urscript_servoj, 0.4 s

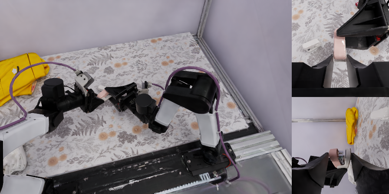R joints 49 111 30 80 22 90, 319 24 141, 88 47 0, 0 0 -100, 51. L joints -24 80 36 19 37 12, 303 71 140, 43 -84 -34, -88 -46 3, 27. Camera -194 5 795, 56 -15 -81, -25 -97 0
servoj([0.8621, 1.9362, 0.5256, 1.3945, 0.3780, 1.5754]) # right
rq_move(113) # right
servoj([-0.4221, 1.3917, 0.6271, 0.3333, 0.6486, 0.2069]) # left
rq_move(179) # left

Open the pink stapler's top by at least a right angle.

servoj([0.8643, 1.9470, 0.5281, 1.3965, 0.3885, 1.5714]) # right
rq_move(82) # right
servoj([-0.4245, 1.3908, 0.6243, 0.3465, 0.6492, 0.2078]) # left
rq_move(203) # left
